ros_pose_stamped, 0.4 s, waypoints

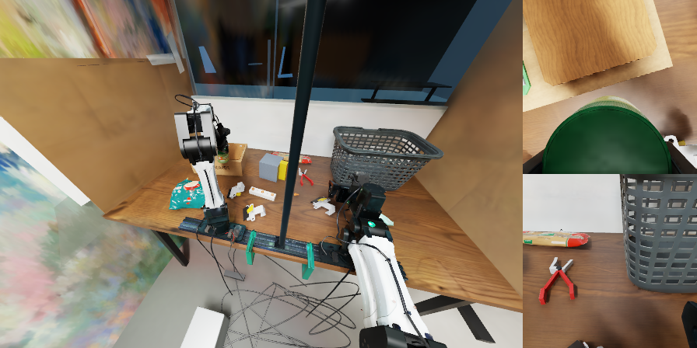R 238 -237 184, 99 6 -16, 6 -100 -2, 110. L 344 378 211, 38 -5 -93, -19 -98 -3, 66. Camera -296 9 621, 76 17 -63, 22 -98 0
right_pose: {position: {x: 0.2377, y: -0.2369, z: 0.1842}, orientation: {x: -0.761, y: -0.019, z: -0.648, w: 0.027}}
right_gripper: {position: 0.1100}
left_pose: {position: {x: 0.3437, y: 0.3782, z: 0.2106}, orientation: {x: 0.976, y: -0.097, z: 0.194, w: 0.005}}
left_gripper: {position: 0.0661}

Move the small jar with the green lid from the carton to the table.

right_pose: {position: {x: 0.2378, y: -0.2369, z: 0.1844}, orientation: {x: -0.761, y: -0.019, z: -0.648, w: 0.027}}
left_pose: {position: {x: 0.2962, y: 0.2670, z: 0.1901}, orientation: {x: 0.917, y: -0.344, z: 0.187, w: 0.071}}
left_gripper: {position: 0.0553}
